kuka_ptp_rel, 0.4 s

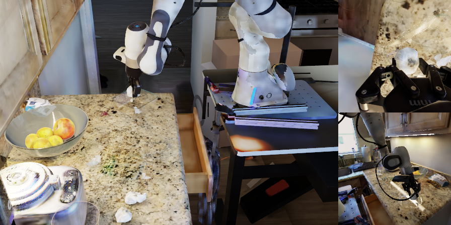R joints 30 33 -36 -142 22 175 -36, 472 -161 77, 9 -32 -94, -22 92 -33, 55. Camera 468 1233 796, -10 -85 -51, -99 11 0

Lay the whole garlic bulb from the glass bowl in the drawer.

PTP_REL {A1 6.81, A2 -7.91, A3 -5.79, A4 -5.34, A5 -0.92, A6 -4.54, A7 3.73}
GRIP(15.2)
